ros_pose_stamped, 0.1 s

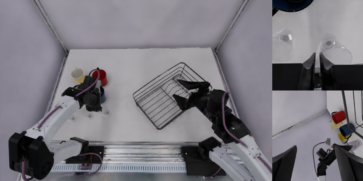R 232 -157 282, 86 41 -31, -40 14 -91, 75. L 212 232 104, 32 -11 -94, 1 -99 12, 6. Camera -113 13 858, 50 3 -86, 1 -100 -3
right_pose: {position: {x: 0.2319, y: -0.1568, z: 0.2817}, orientation: {x: -0.613, y: 0.530, z: -0.235, w: 0.536}}
right_gripper: {position: 0.0750}
left_pose: {position: {x: 0.2118, y: 0.2320, z: 0.1044}, orientation: {x: 0.985, y: 0.014, z: 0.163, w: 0.060}}
left_gripper: {position: 0.0063}

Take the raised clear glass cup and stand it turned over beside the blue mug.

right_gripper: {position: 0.0756}
left_pose: {position: {x: 0.2015, y: 0.2375, z: 0.0758}, orientation: {x: 0.989, y: 0.017, z: 0.140, w: 0.034}}
left_gripper: {position: 0.0000}
